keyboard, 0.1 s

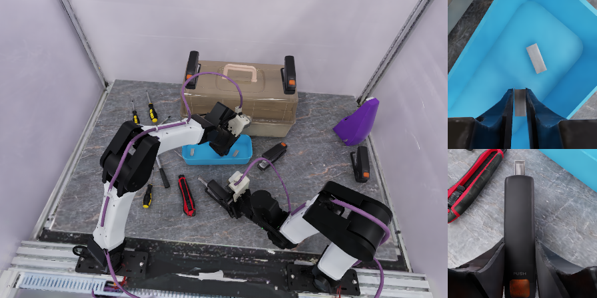R 14 805 346, -70 32 64, 67 0 74, 29. L 19 816 536, 43 83 34, 62 0 -78, 11. Camera 854, 1 83 55, 100 -1 0

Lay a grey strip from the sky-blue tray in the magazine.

R> x29 L> x11
